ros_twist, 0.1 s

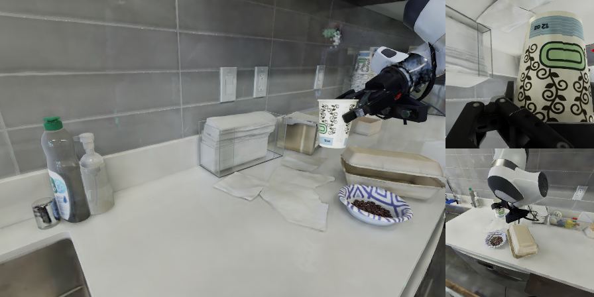R 495 -88 216, 43 74 -51, -84 54 8, 79. Camera 230 488 345, 72 -59 -36, -63 -78 2

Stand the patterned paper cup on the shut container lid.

twist: {linear: {x: -0.048, y: -0.123, z: 0.000}, angular: {x: 0.01, y: 0.05, z: -0.03}}
gripper: {position: 0.079}
